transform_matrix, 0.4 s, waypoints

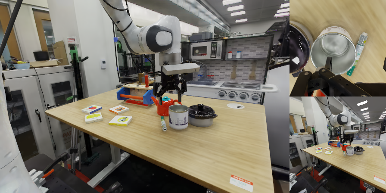R 554 -153 122, 0 0 -100, -76 65 0, 88. Camera -20 -415 348, 79 55 -29, 55 -83 -6
matrix: -0.654 -0.756 -0.002 0.554 -0.756 0.654 -0.001 -0.153 0.003 0.001 -1.000 0.122; gripper: 0.088

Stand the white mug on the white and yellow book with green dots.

matrix: -0.658 -0.753 0.002 0.555 -0.753 0.658 -0.004 -0.152 0.002 -0.004 -1.000 0.121
